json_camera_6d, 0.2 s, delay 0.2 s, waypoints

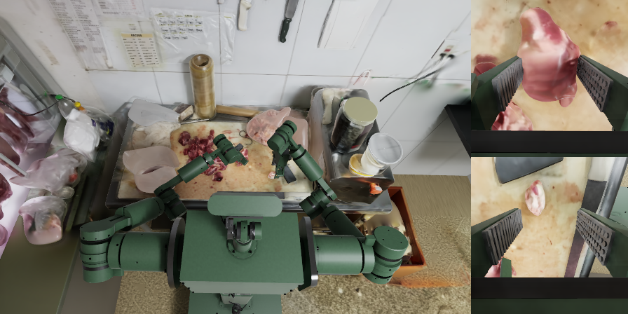R 190 64 1335, -3 51 86, 9 86 -50, 62. L 28 8 1462, 27 23 94, 71 61 -35, 58. Camera 1309, 2 -52 -86
{"right": {"position": [0.190, 0.064, 1.335], "rotation": [0.995, -0.066, 0.073, 0.094, 0.860, -0.501], "gripper": 0.062}, "left": {"position": [0.028, 0.008, 1.462], "rotation": [0.654, -0.756, -0.005, 0.707, 0.614, -0.351], "gripper": 0.058}}

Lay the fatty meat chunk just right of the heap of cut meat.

{"right": {"position": [0.189, 0.064, 1.334], "rotation": [0.995, -0.069, 0.074, 0.097, 0.859, -0.503], "gripper": 0.064}, "left": {"position": [0.027, 0.015, 1.473], "rotation": [0.656, -0.755, -0.007, 0.706, 0.616, -0.350], "gripper": 0.051}}
